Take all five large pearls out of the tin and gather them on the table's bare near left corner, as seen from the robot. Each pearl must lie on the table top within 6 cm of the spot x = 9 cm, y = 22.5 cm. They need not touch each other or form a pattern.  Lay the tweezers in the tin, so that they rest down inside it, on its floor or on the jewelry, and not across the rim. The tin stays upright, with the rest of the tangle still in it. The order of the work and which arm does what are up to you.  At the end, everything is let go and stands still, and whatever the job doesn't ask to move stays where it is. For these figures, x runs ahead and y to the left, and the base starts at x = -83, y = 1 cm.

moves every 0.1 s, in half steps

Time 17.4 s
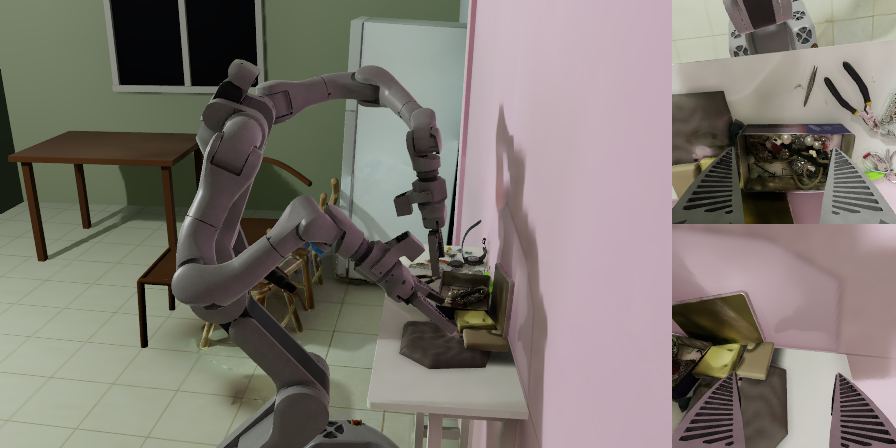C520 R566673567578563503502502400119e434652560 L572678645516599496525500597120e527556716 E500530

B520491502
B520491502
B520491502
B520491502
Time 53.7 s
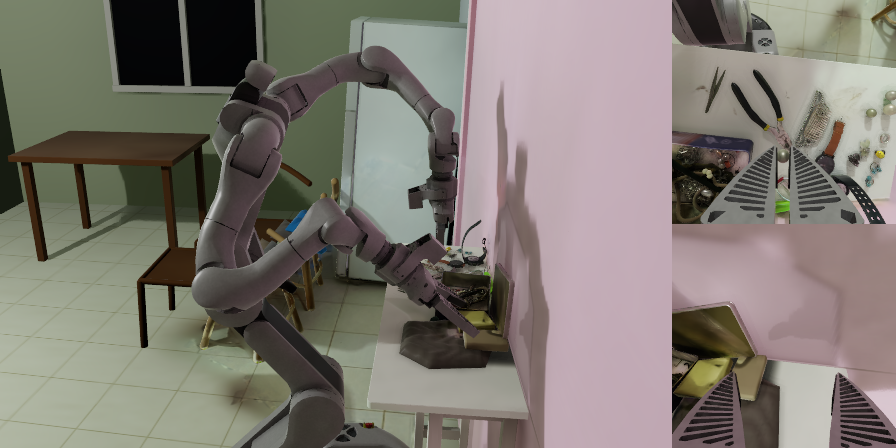C520 R577673564578563503503502400119e445652556 L578686692505599512508488599015e529545722 E500530

L479492608490494502500
L477494608490494502500
L477494608488494502500e445514596
L477498602488494502500e446522588
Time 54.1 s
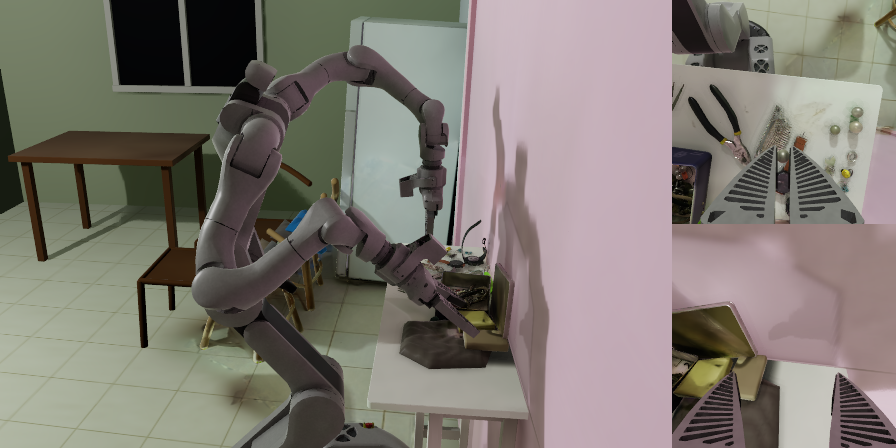C520 R577673564578563503503502400119e445652556 L573686714502600505505495600015e520546739 E500530

L477504600490494504500
L480514592492496504500
L482520584494496502500
L482534568
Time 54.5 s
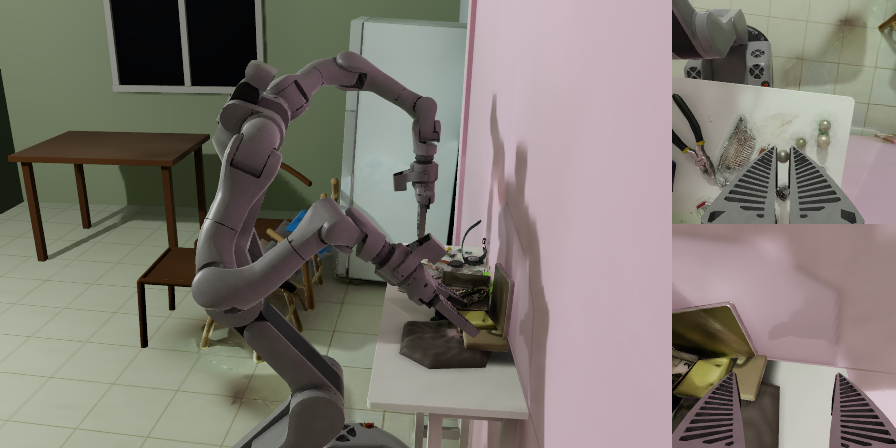C520 R577673564578563503503502400119e445652556 L570689731500600500503500600015e513551750 E500530

L484542554
L488548534
L492550518
L500542508
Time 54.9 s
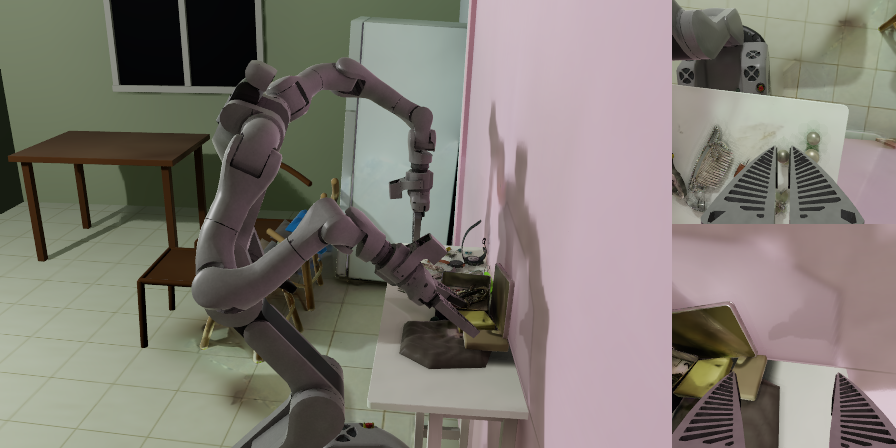C520 R577673564578563503503502400119e445652556 L567699737499600500503500600015e513556752 E500530

L504536504e506526504
L506526502e504520504
L498524506
L502510506
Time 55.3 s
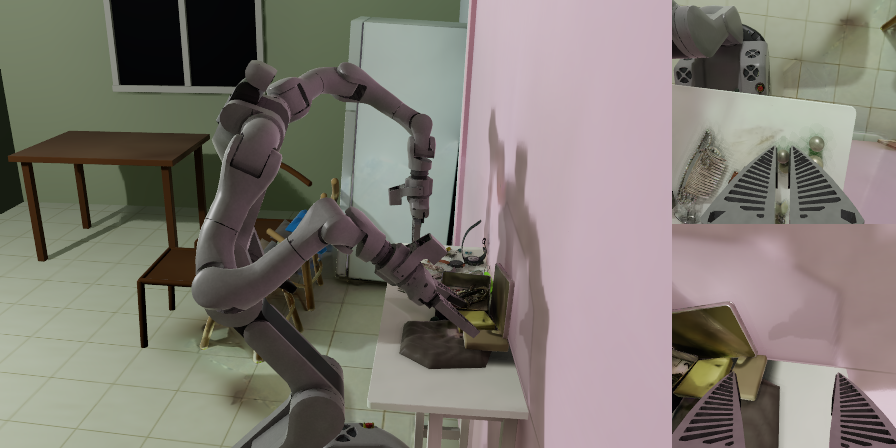C520 R577673564578563503503502400119e445652556 L567703737499600500503500600015e514559752 E500530

L506504502
L506500502500498498515
L506500502500498498515
L506500502500500498509
